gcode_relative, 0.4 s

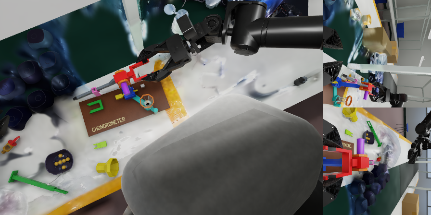R 406 10 220, -2 92 -38, 100 2 0, 53. L 387 423 283, 52 -84 -18, -85 -53 0, 22. Camera 145 34 873, 19 -7 -98, -34 -94 0

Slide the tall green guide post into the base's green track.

T1 G91 G1 X-0.3 Y0.4 Z-6.4 A5.4 B0.1 C-0.5 S11.8
T2 G91 G1 X0.0 Y0.0 Z0.0 A0.0 B0.0 C0.0 S23.7
